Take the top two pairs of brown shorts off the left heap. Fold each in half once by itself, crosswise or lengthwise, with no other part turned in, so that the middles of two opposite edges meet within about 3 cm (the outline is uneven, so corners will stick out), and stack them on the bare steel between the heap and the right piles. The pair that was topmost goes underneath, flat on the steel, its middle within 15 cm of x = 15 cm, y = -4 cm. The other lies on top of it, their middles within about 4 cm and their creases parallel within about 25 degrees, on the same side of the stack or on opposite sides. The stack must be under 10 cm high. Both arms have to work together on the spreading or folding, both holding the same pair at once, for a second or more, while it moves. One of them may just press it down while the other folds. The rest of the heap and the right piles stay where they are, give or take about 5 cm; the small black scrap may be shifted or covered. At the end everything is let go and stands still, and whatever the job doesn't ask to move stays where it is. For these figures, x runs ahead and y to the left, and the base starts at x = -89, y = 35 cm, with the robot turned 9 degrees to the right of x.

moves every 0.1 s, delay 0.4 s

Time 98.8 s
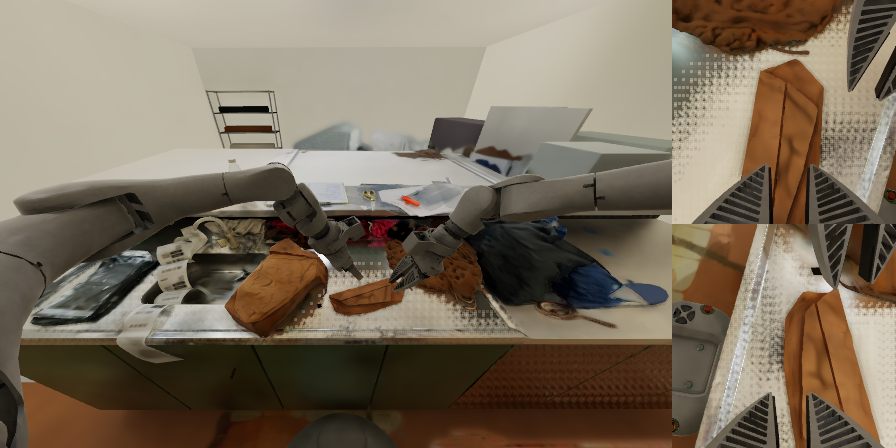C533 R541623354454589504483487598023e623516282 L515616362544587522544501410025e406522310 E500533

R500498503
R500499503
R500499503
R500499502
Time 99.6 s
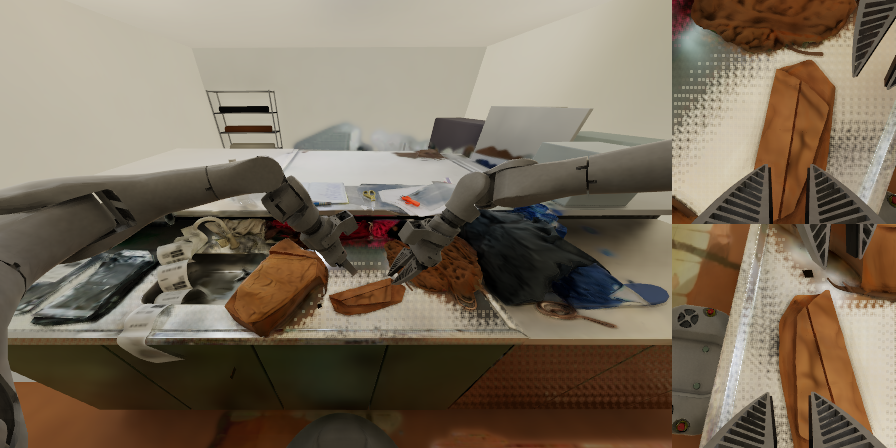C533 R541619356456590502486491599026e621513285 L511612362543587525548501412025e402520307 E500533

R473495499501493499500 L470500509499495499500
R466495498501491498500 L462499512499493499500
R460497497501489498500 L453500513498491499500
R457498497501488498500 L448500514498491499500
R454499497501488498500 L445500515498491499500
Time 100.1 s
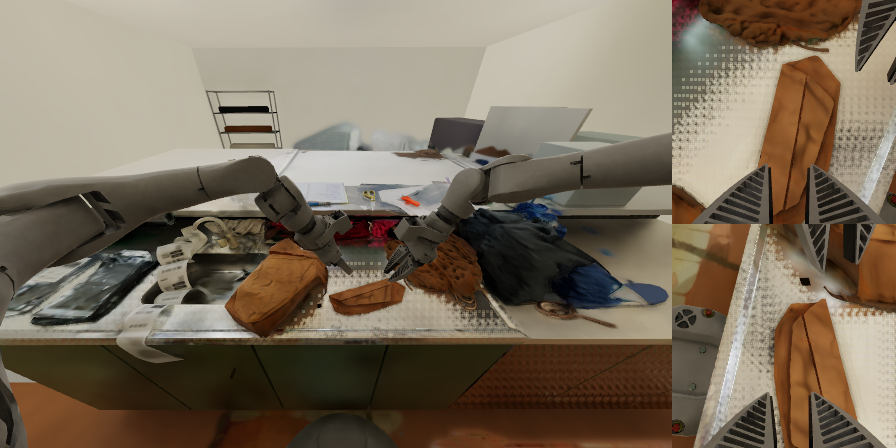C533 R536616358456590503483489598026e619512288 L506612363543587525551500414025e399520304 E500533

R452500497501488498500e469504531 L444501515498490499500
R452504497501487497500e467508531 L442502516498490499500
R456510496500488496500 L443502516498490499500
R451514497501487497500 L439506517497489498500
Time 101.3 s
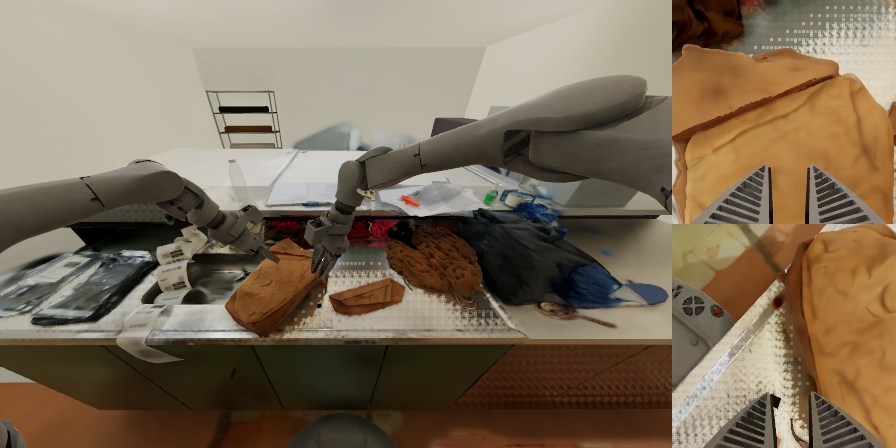C533 R476618359466594491436484575026e576516319 L438618381537587532580488441025e381518280 E500533

R480524496500496499500 L477519506499498500500
R486520496500496499500 L485516505
R490515495 L490512504
R496509496 L496506501
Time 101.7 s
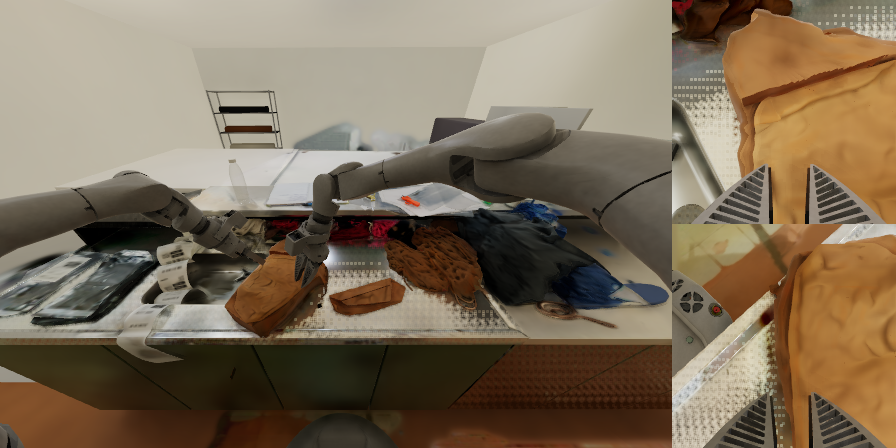C533 R463627358468594489430484569026e562525322 L423625385535588533584487447025e380520280 E500533

R500505497 L499503500
R501503498
R501503498
R501503498
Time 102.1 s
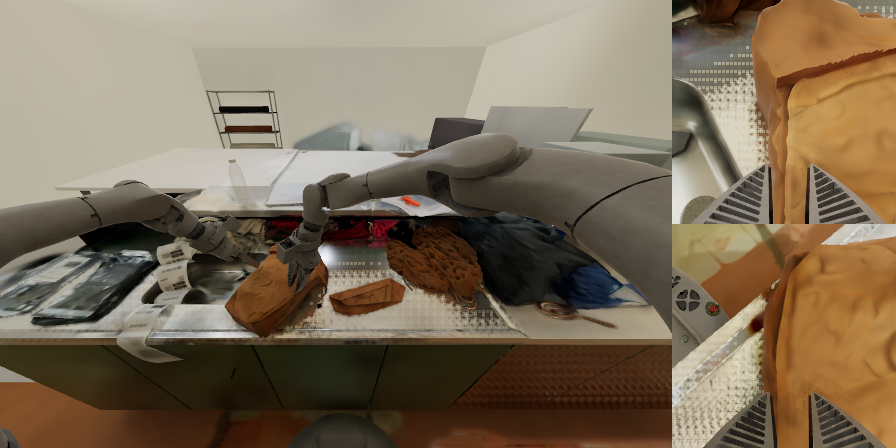C533 R458633358469594489428484567026e555530321 L417630386534588533585486449025e381521281 E500533

R501502499
hold
hold
hold
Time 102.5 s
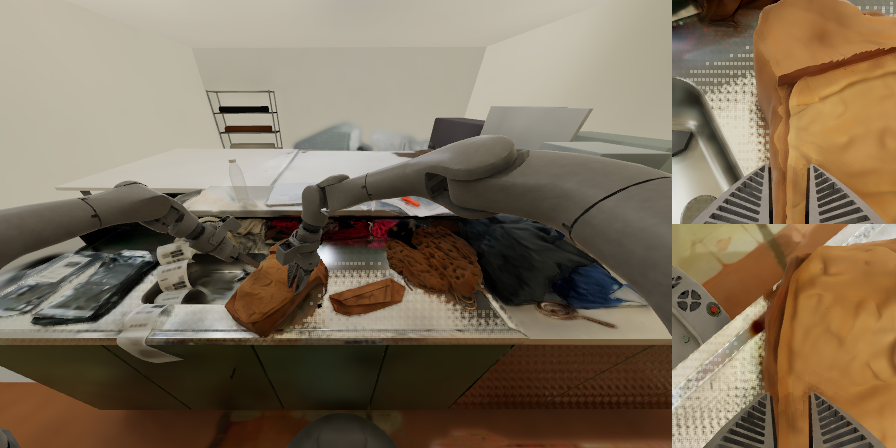C533 R458634357469594488427484567026e555531321 L417630386534588533585486449025e381522281 E500533

R502504500 L499505497500499500500
R502507500500498500500 L498509495500498500500
R501508500 L498511494
R501508499 L499511495
R500507500 L500510497
R500506501 L500509498
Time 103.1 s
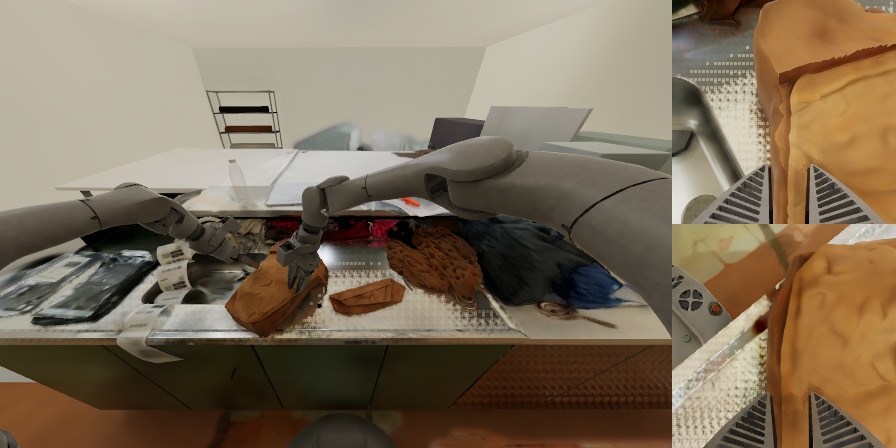C533 R458635357469594488426484566026e555531321 L417632386534588533585486449025e381522281 E500533

R500504501 L500506498
R500502501 L500505498
R500502501 L500505498
R500502501 L500504498
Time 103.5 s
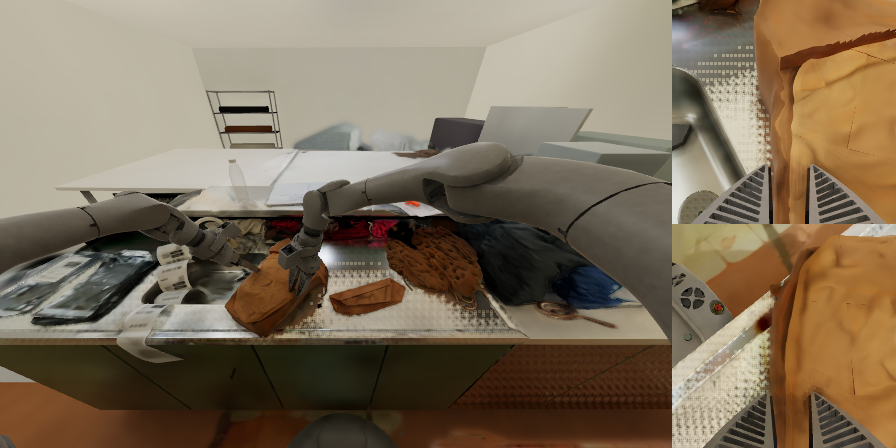C533 R458637356470594487426485565026e554533321 L416635385534588534585487450025e380523280 E500533

R500502501 L500504498
R500502501 L500504498
R500502501 L500504498
R500502501 L500504498
R500502501 L500504498
R500502501 L500504498
R500502501 L500504498
R500502501 L500504498
R500502501 L500504498
R500502501 L499501498
R500502501 L499501498
R500502501 L499501498
R500502501 L499501498
R500502501 L499502498
R500502501 L499502498
R500502501 L499502498
R500502501 L499502498
R500502501 L500500500
R500502501
R500502501
R500502501
R500502501
R500502501
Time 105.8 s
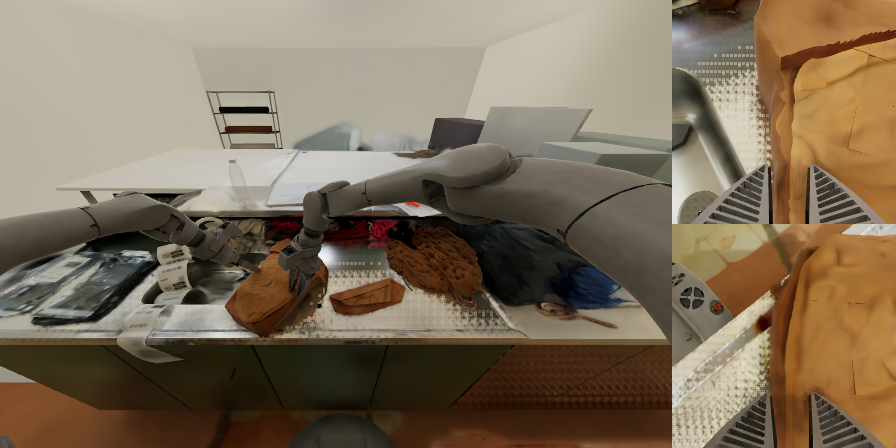C533 R458638357469594488426485565026e554534321 L416635385534588534585486450026e380523280 E500533

R500502501
R500502501
R500502501
R500502501
R500502501
R500502501
R500502501500500500474 L500501500501500500475
R500502501500500500474 L500501500501500500475
R502503500499500499490 L495501502501500501492
R502502500499500499492 L496501502501500501493
R502502500500501499492 L496501503501500501493
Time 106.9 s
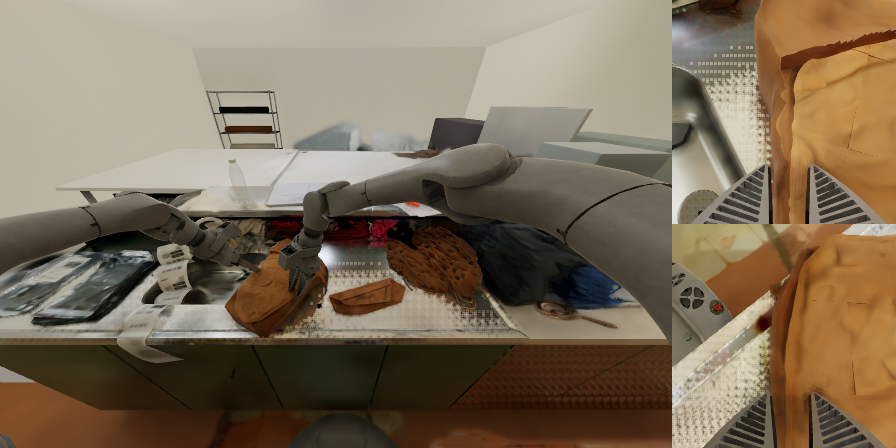C533 R458637357469594488426484565018e554534321 L417635385534588534585486450017e381523281 E500533

R502502500500501500492 L496501503
R502501501 L496501503
R503501501 L496501502
R502501501 L496501502
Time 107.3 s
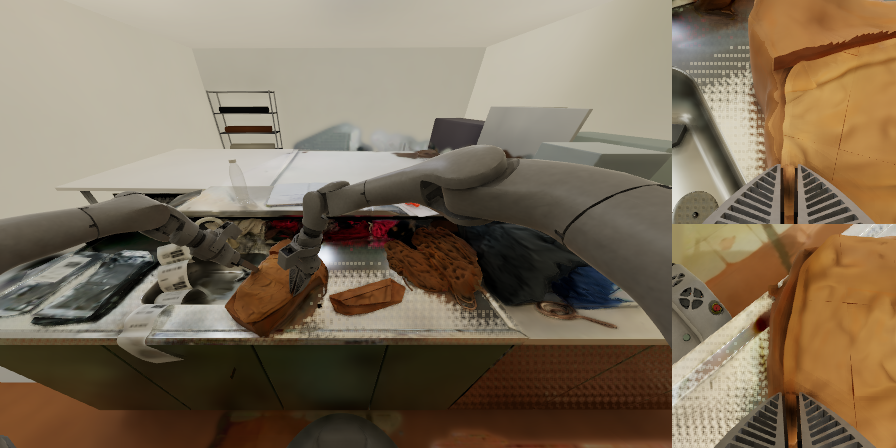C533 R458638357469594487425484565008e554534321 L417635384535587534585485450008e380523280 E500533

R502501501 L497501503
R503501501 L497501503
R502501501 L496501503
R502501501 L496501503
R502501501 L496501502
R501495502 L497496502
R500489503501500498492 L498490501502500500493
R499483504 L499485500503500499493
R496480504 L500483500504499499493
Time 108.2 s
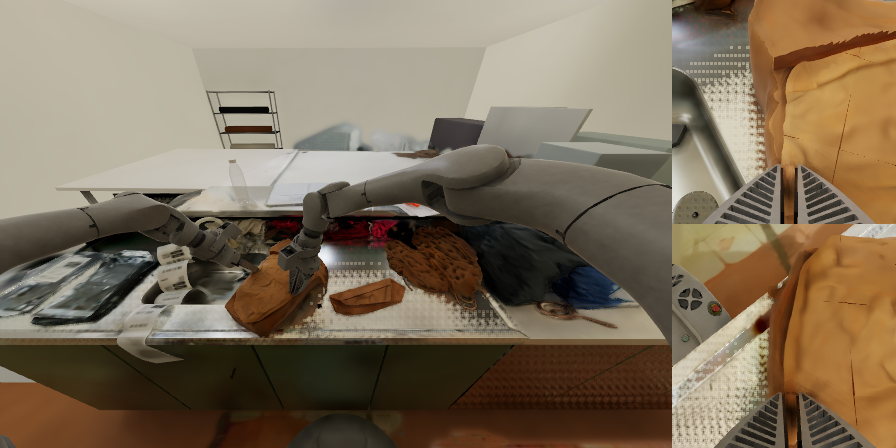C533 R458638357469594488426484565008e554534321 L417635384535587534585485450008e380523280 E500533

R494480505501500499492 L503482499504500498493
R493479507 L505481498504502498493
R492478507502500500492 L506480498503502498493
R492477507 L507480497503502498493
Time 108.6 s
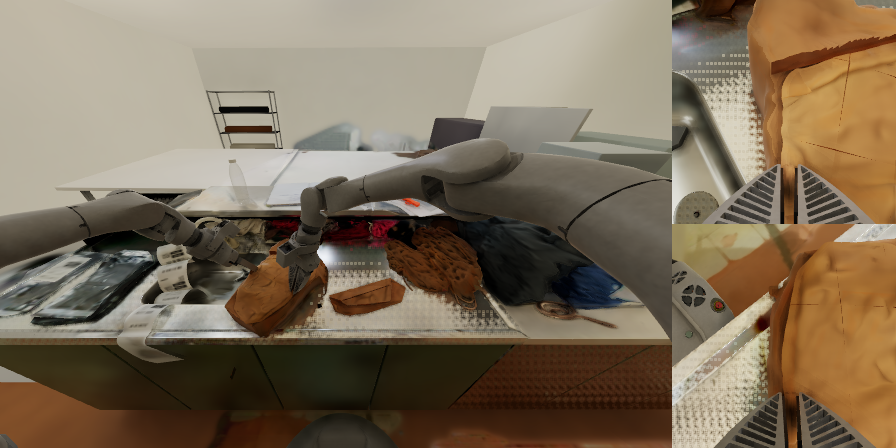C533 R458634357471595488425485564008e553531321 L417631383535587535585486450008e379522277 E500533

R491474507 L507478496503502498493
R490473509500500500492 L508475495502503498493
R490469508 L508470495501503499493
R489466507 L506468496
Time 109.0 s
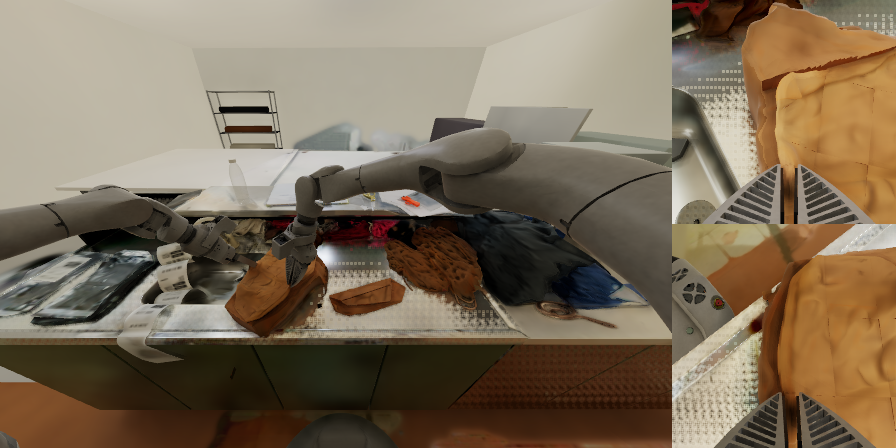C533 R456627358472595489424485563008e550528321 L419625382538584539584486448008e377520272 E500533

R496461505500500502492 L509463499500502500493
R502458504499501502492 L514460499500503499493
R511465505499503502492 L522468503500505499493
R515474506499504502492e521475501 L527477505499506500493
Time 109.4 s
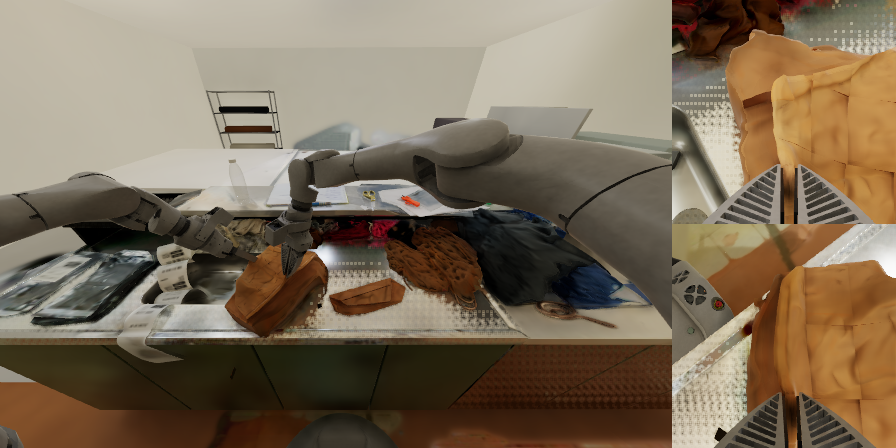C533 R454617361473596489423486563008e547525321 L422614380541583539582486445008e376517268 E500533

R526482505499507502492e534473501 L535485509499507500493
R534485505500508503492 L542489511500508500493e510505528
R544490504499510503492 L551493511499510501493e514507534
R549493504499511502492 L557505507497511501493
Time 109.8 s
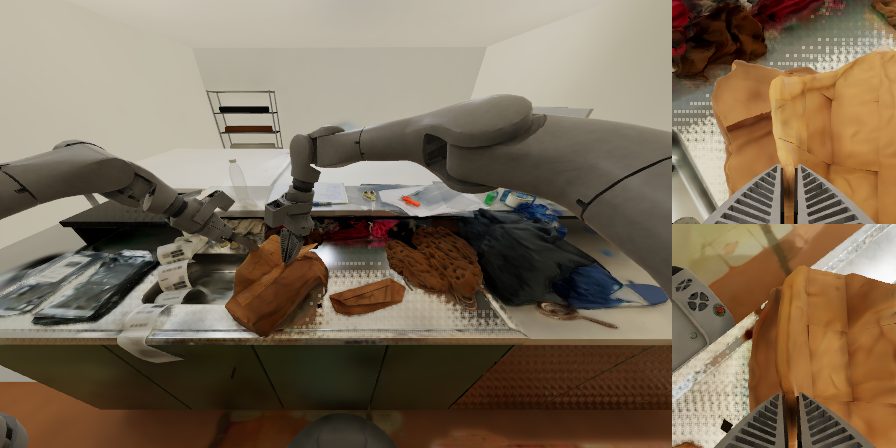C533 R456604362472595487425486564008e550518321 L428602379543583536579484441008e377514269 E500533

R557495505499514502492 L570502512498513500493
R565496506499516503492 L579500515499515500493
R569498507499517503492 L586501516499517501493
R568499507499517503492 L587502516499517501493
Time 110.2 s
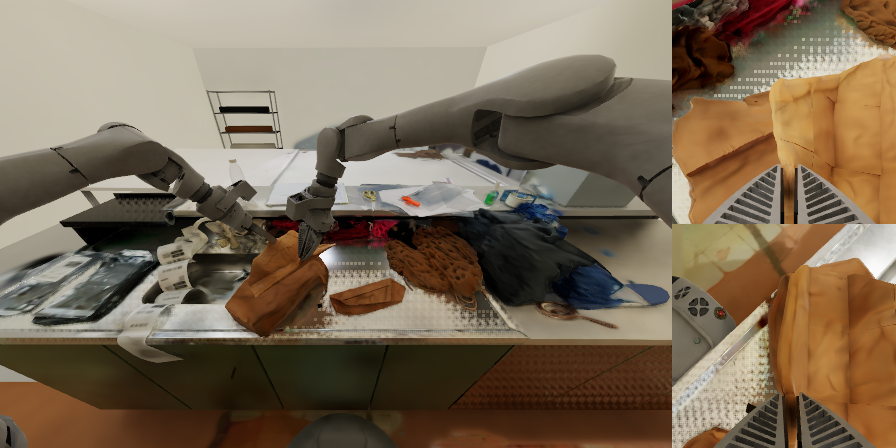C533 R471601362468594489432485572008e567510319 L445598384546584529572484433008e382515282 E500533

R563503507500515503492 L582504515499515500493
R558507507500513503492e546516471 L576508514500513500493
R552516507500512502492e538523475 L568518512500511500493
R548527505499511502492 L563525509500510500493
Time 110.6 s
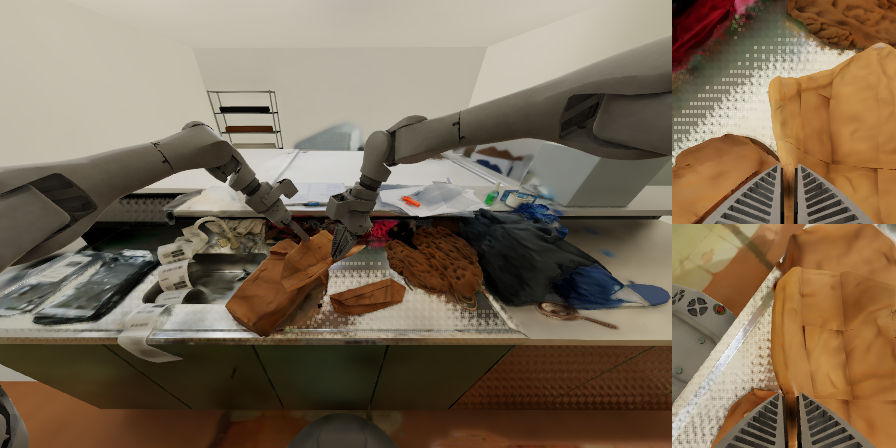C533 R497602364464593494449486585008e591507312 L475600389549585517558482420008e398515302 E500533

R532532503499508501492 L544530505500507500493
R517532502500504501492 L528531502500505499493
R508534500 L514535501
R505537499 L509537500
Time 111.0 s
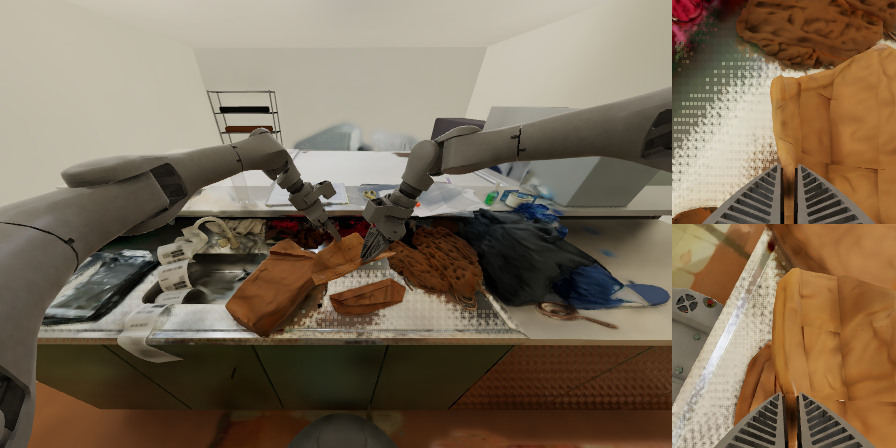C533 R520608366461592500464485592008e607512302 L503606395550586507544482412008e420515316 E500533

R502531500500502501492e501520500 L505531500
R501524500e501517501 L504524500
R501512500 L502512501
R500503501 L502504501
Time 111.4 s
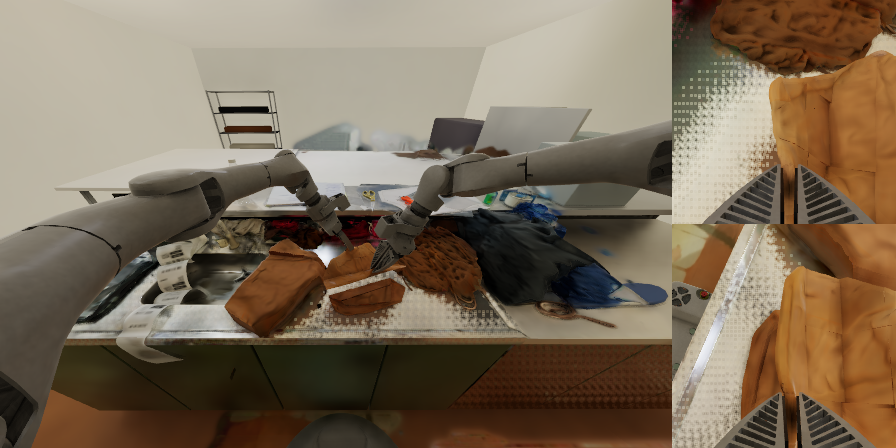C533 R528621367461592502469484594008e612518299 L513619396551586504539481410008e433521320 E500533

R499499503 L501500502
R499499503
R499499503
R499498503
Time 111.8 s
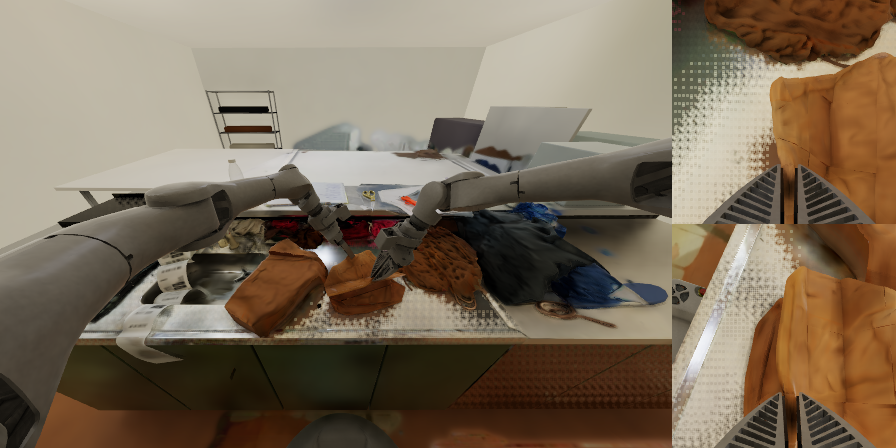C533 R528629366460592502470485594008e612523299 L513627396551586504539481410008e435526321 E500533

R499499502
R500499502
hold
hold
hold
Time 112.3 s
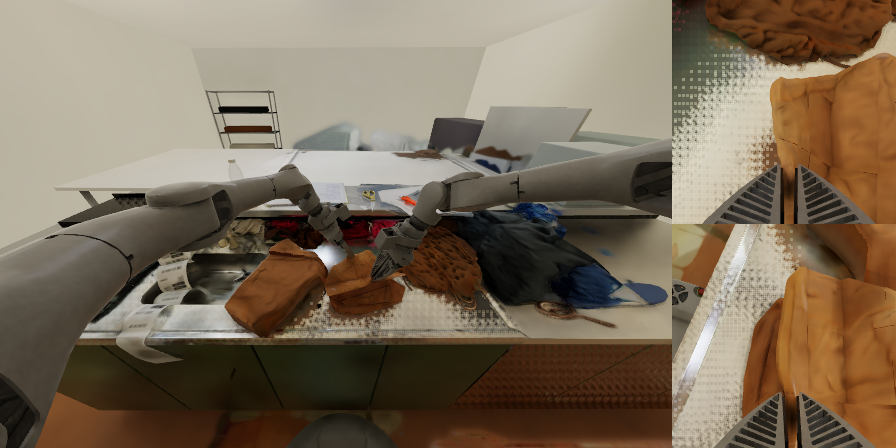C533 R528629366460592502470484594008e612523299 L514627396551586504539481410008e435526321 E500533

hold
R501506500501498500492 L500507499501500501493
R502511499502497500492 L499513499501498501493
R503518496503496501492 L498518498502496501493
R504523493503496502492 L497521497502495501493
R503524489503497502492 L497519496502496502493
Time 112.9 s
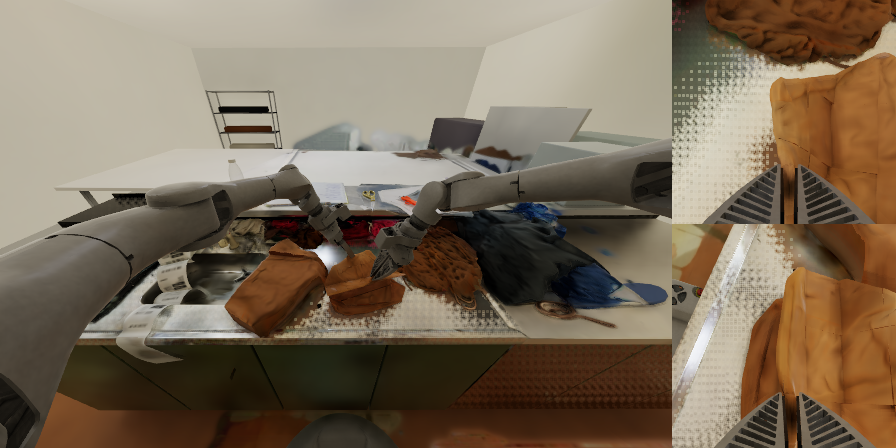C533 R528629367460592503470484594008e612524298 L514628396551586505539482410008e435526321 E500533

R503524488504498502492 L497515498502497502493
R504524484505499502492 L497511500502497502493
R505524481505501502492 L497510502503497503493
R504522483506501503492 L498506501503498503493
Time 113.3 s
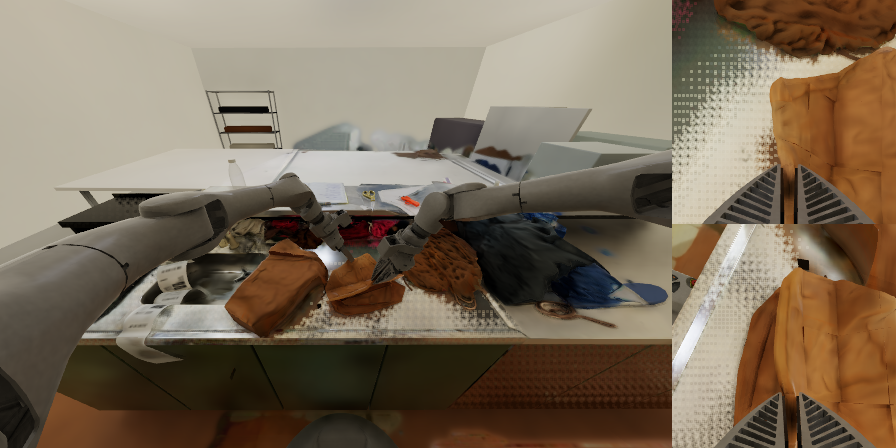C533 R530635367459591506466478592008e614527296 L513634396549586511543486411008e431530320 E500533

R504521487506501503492e513516477 L499503499503498503493
R502518489506501503492e510516479 L499500498504499502493
R501517491506501503492 L500499496504500502493
R501512492505500503492 L501494491505501501493
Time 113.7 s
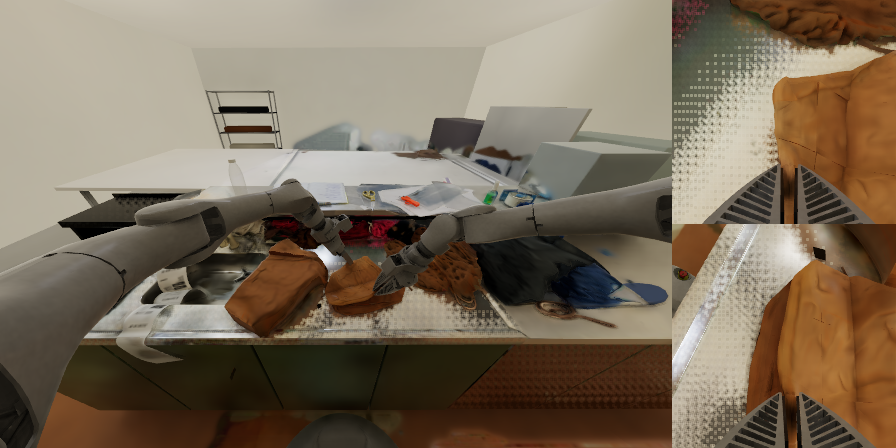C533 R531644362456589514466469589008e619530290 L513638397545587517547492412008e428533319 E500533

R500507493505500503492 L503490486505502500493
R499503494505500503492 L502490480505504500493
R499503494504499502492 L503490477506504500493
R498503495504499502492 L505492472506505500493e476510488
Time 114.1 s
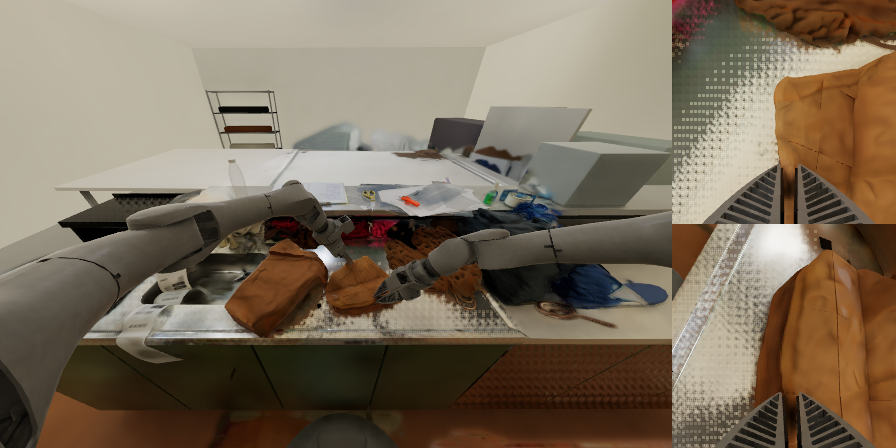C533 R532650360453585523469459586008e623535282 L513637397543587523547500412008e424535318 E500533

R498502495504499502492 L506495468506507501493
R498502494503499502492 L505498470505506501493
R498502495e501496499 L504498475505505501493
R498502495e500494503 L501500485503503501493
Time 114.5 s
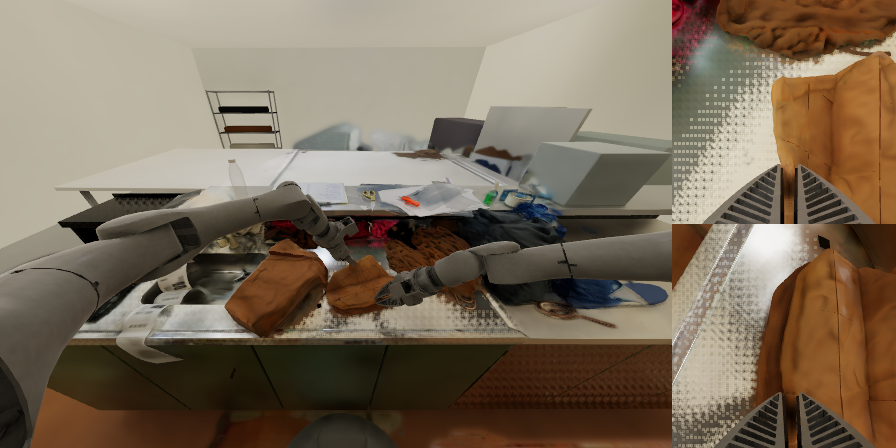C533 R533651360450581530470451582008e625537277 L516632389545585528542508410008e416536314 E500533

R497497501 L499501493
R497498500 L498501499
R498500498 L498501500
R498500498 L498501500
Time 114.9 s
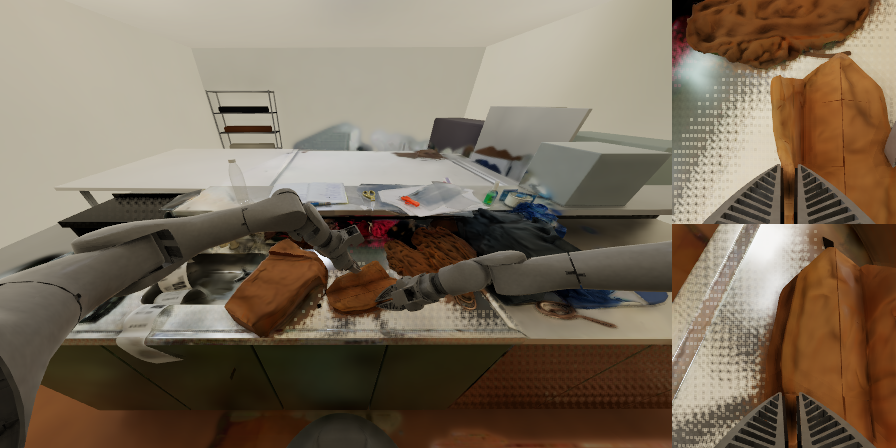C533 R533652358449580533471448580008e626537275 L519630378547583531534515407008e410539311 E500533

L498501500
hold
hold
hold
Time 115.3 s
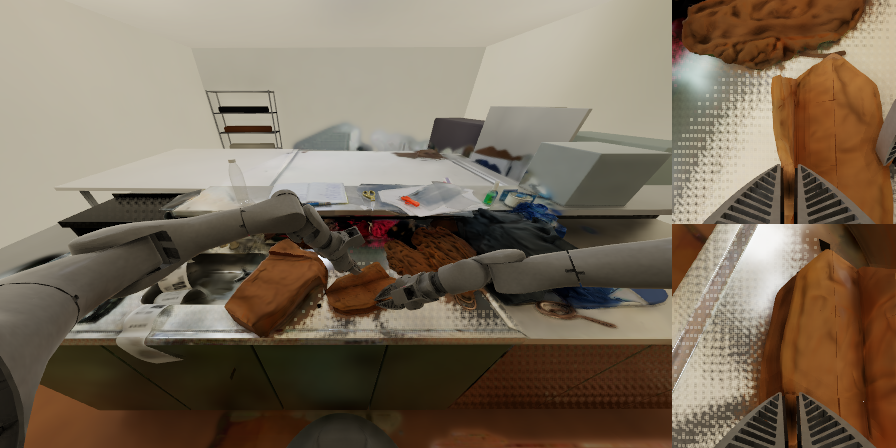C533 R533651359449579533471448580008e626537275 L519630377547583531534516407008e409539310 E500533

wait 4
R500500500501500500492 L503503492502501501493
R500500500502500500492 L505505484505502503493
R502501501503500500492 L508508476508504504493
R503501501 L509509473509504504493
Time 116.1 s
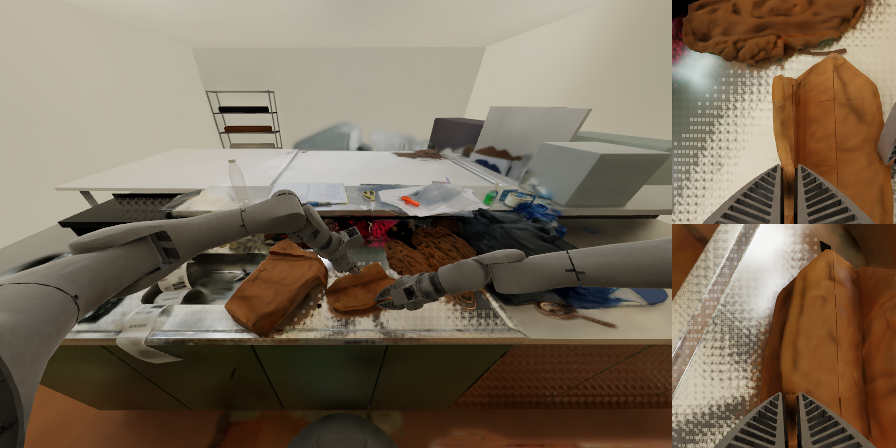C533 R532651359448579533471448580008e626537275 L519630377546583531534516407008e409540310 E500533

R502502500503500501492 L508511476508503504493
R501502499503500501492 L507512479507503504493e506507502
R501502497502500501492e500494501 L506512482507503504493e508504504
R501501499503500501492e500493503 L507507488507503504493
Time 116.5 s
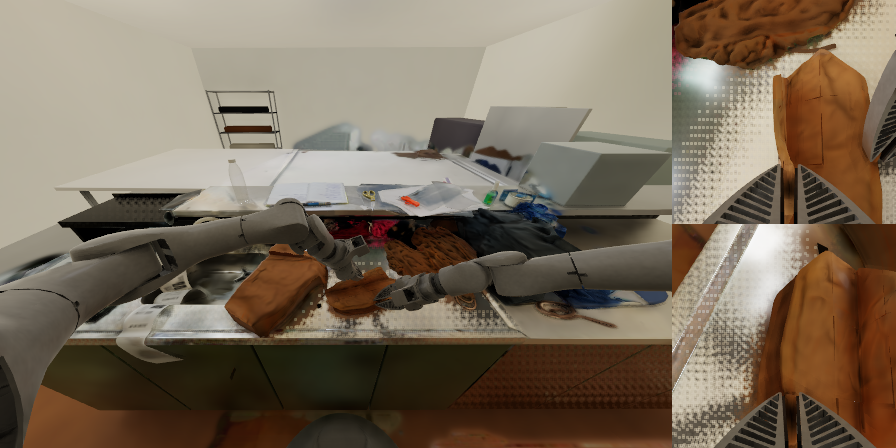C533 R532651359448578534471446579008e626537275 L521632371544582538530526408008e409543309 E500533

R499495506503499500492 L506506491505502503493
R499498503 L505505492503501501493
L502503497
L501502499e502494504
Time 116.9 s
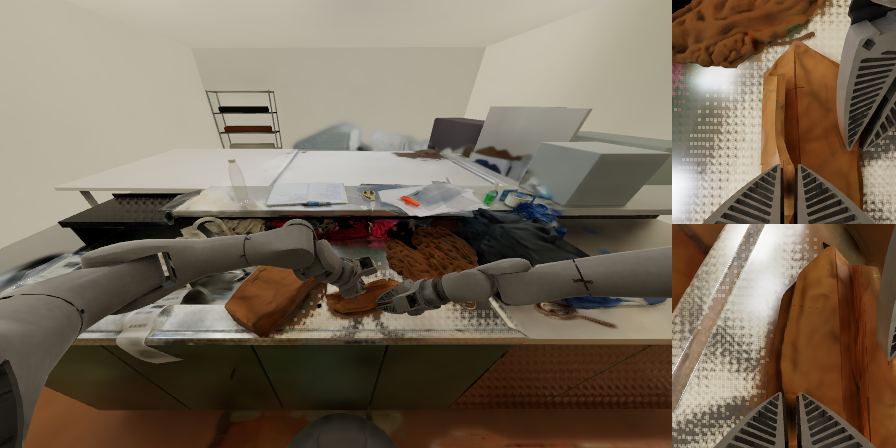C533 R533652357447576537472443577008e626536273 L523636364540580545525538411008e411547309 E500533

Le502492504
L501496504
L501498502
hold
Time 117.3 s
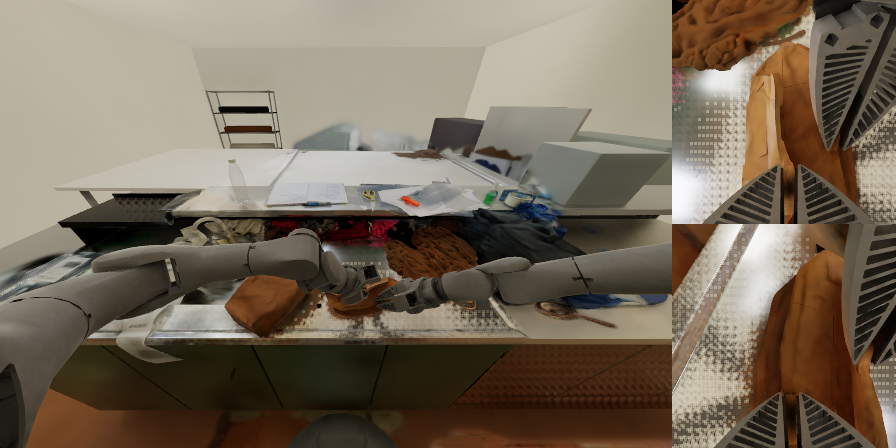C533 R532651358446576537471442576008e626535274 L524639361539579547523541412008e412549309 E500533

hold
hold
R501501500500500500514 L501501500500500500514
R501501500500500500510 L501502499500500500506
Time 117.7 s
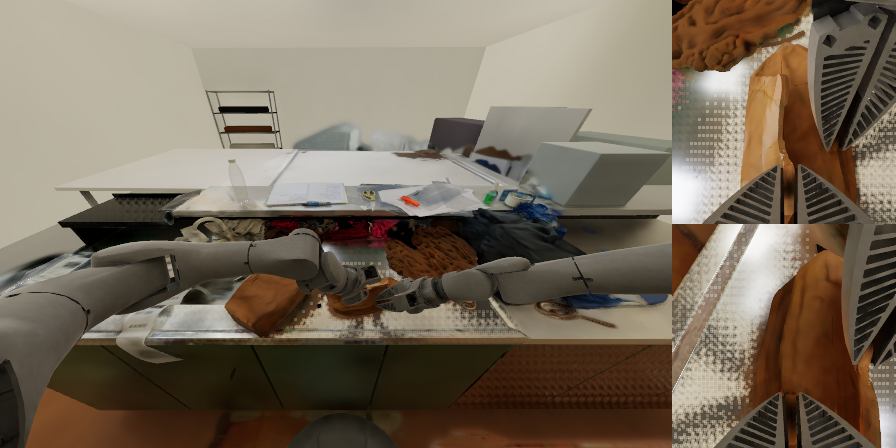C533 R532651358446576538471442576008e626535274 L524638361539579548523542412008e413547310 E500533

R501500498500500500514 L501502498500500500515
R502498497500500500506 L501503497499500500509e503491504
R506491494 L499497496497501500506e500481506
R511485492499500500500e505489484 L498485503496501499500
R512476494495501499500e505485487 L494480502493501499500
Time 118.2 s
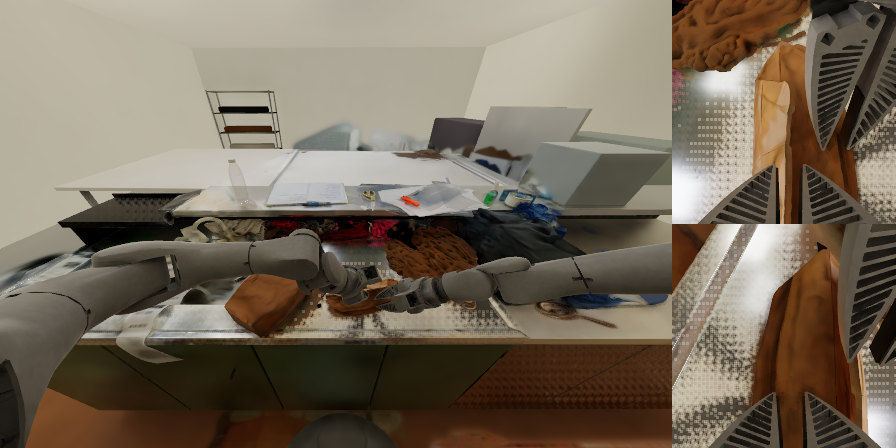C533 R533652358447576538471442576018e626535274 L524638361539579548523542412016e413547310 E500533

R510466502494501498500 L492478501492500498500
R510461504489501498500 L484475503492497498500
R512460503485501497500 L478475502491495497500e482472493
R519456515485503497500 L468473504489491497500e476471487
